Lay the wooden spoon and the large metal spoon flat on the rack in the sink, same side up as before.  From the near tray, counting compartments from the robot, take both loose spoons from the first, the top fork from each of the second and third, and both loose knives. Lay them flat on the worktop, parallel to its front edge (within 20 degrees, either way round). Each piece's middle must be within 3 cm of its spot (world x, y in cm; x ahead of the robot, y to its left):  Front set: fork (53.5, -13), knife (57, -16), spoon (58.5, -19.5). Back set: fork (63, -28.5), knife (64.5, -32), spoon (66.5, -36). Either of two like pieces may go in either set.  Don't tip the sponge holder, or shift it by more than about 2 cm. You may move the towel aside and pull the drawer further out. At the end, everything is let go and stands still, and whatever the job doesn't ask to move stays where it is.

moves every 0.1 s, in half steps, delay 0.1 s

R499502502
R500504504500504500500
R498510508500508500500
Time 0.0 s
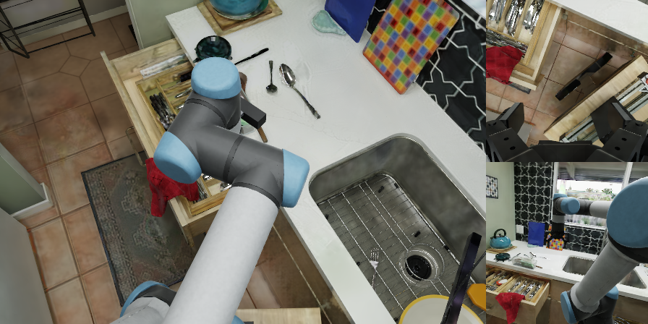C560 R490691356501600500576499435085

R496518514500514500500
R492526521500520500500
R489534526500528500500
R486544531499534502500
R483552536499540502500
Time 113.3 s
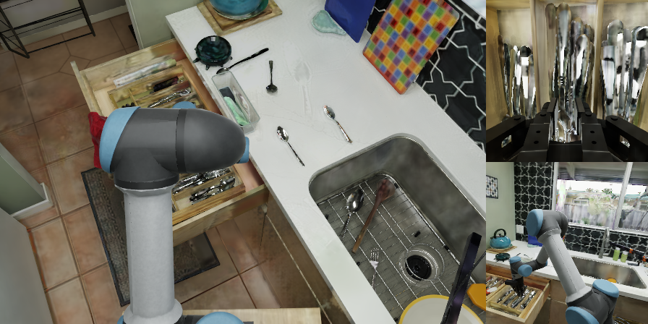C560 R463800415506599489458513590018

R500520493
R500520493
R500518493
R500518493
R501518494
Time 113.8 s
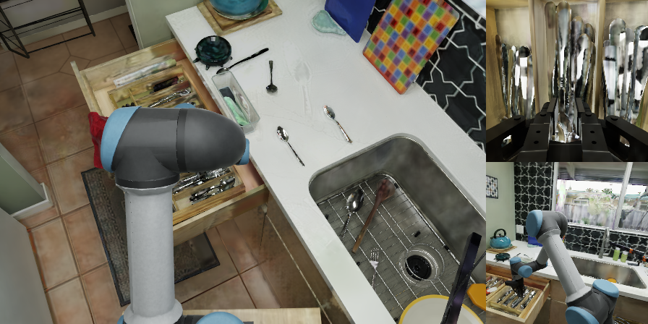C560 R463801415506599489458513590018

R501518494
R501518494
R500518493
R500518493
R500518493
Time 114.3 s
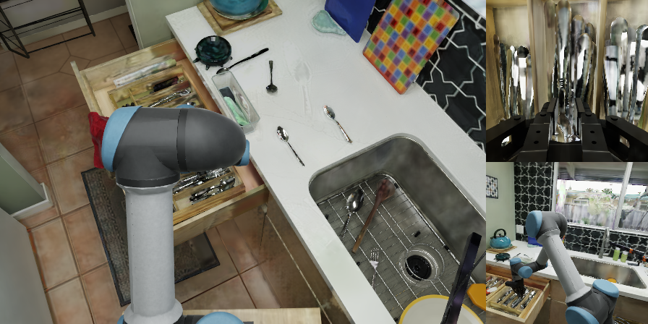C560 R463803414506599489458513590018

R500516493
R500516493
R500514493
R500514493
R500512493
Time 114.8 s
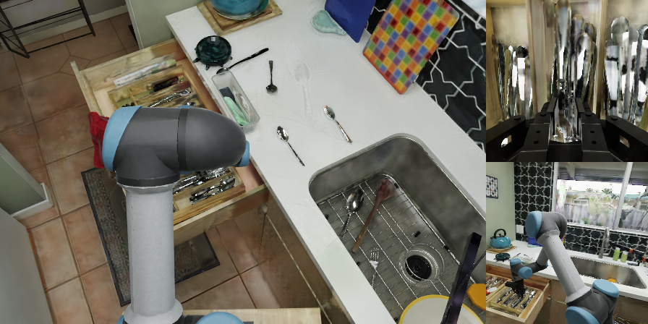C560 R463803414506599489458513590018

R500512493
R501510494
R500508496
R501504498
hold
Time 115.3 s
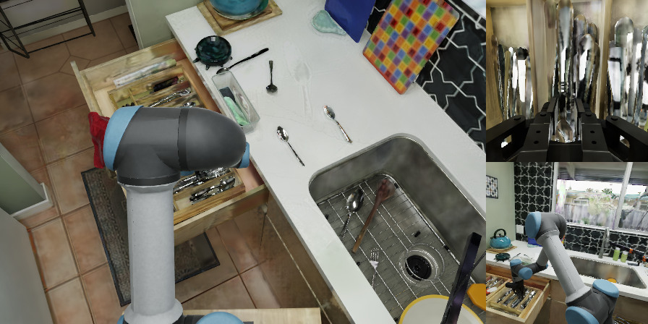C560 R463805414506599488458513590018

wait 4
R501498498
R501498498500500500482
R501498498500500500482
R501498498500500500482
hold
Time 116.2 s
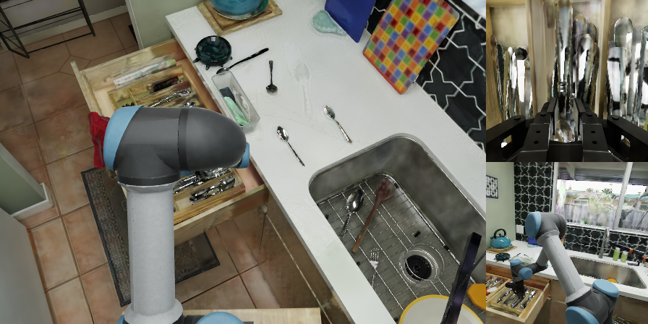C560 R463805414505599488458513590013

R501498498500500500491
R501494498500500500492
R501494498500500500492
R501492498
R500494500
R500494500
R500494500
R499488502
R499482502
R498468503
R499456506
R498432508
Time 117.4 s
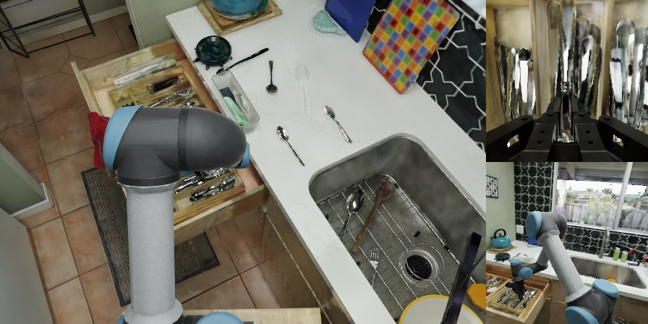C560 R463803413505599488458513590008

R498412508
R501384503
R504364498
R519352476
R535346456
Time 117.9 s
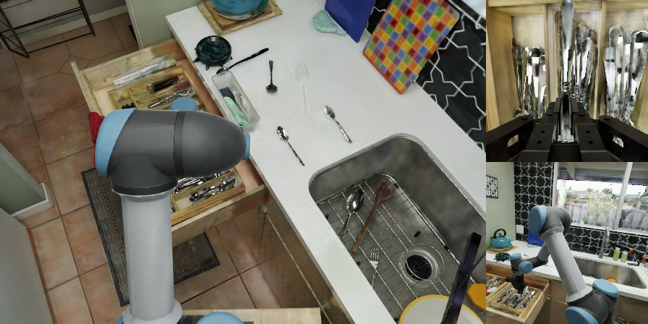C560 R463789413505599488458514590008

R553352429
R570358409504500500492
R558394425
R564398415
R570398409
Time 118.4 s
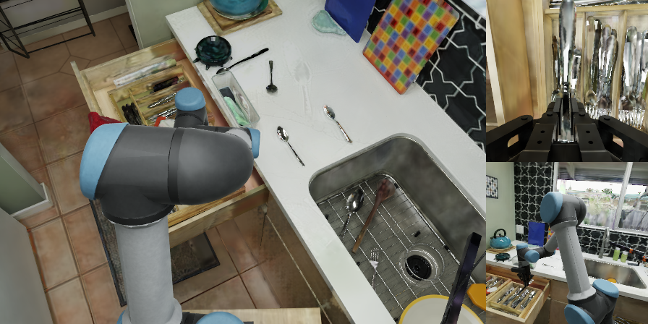C560 R471770402505599488458512590008

R576392399
R583386391
R575396400503500499492
R567406410
R546432437
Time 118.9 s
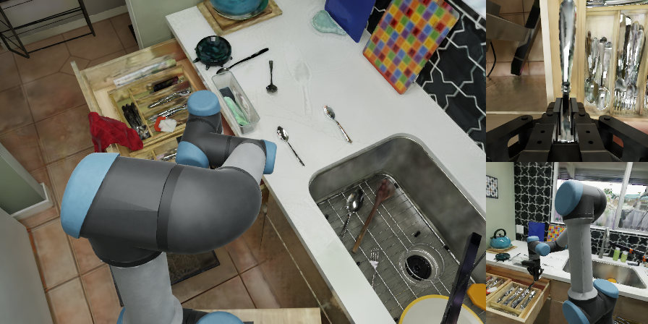C560 R482755387504599489458512590008

R531454460
R518472478
R511482490
R506488494
R504492498
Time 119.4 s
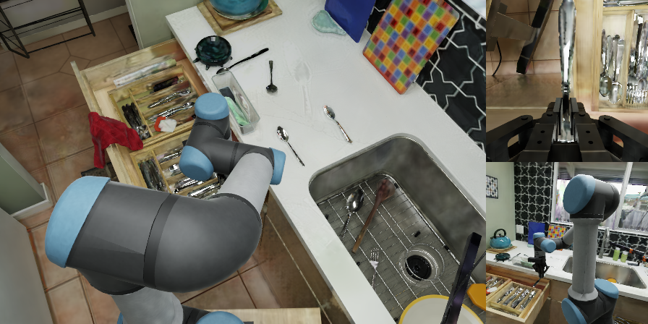C560 R486751382504599490458511590008

R503496499
hold
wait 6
R500502504502498501492
R504500509501496503492
R509498517501490503492
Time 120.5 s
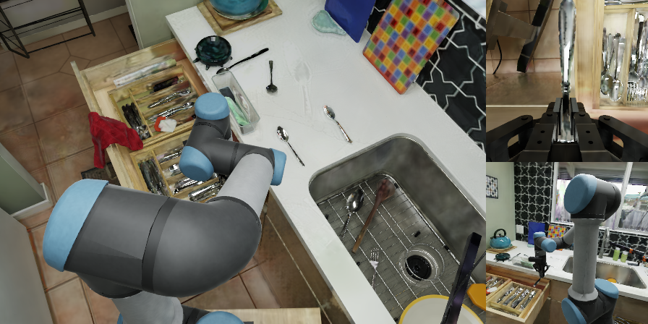C560 R486750382505599490458511590008

R517498526501482503492
R527498537501476503492
R537498547502468504492
R547498558502460504492
R556498566502454504492
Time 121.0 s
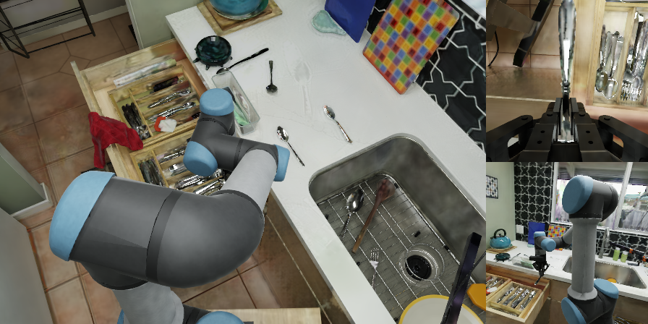C560 R490750387505600491447510584008

R566498574502448504492
R574498579502444504492
R582500585502438504492
R590502588502434504492
R596504589502432504492
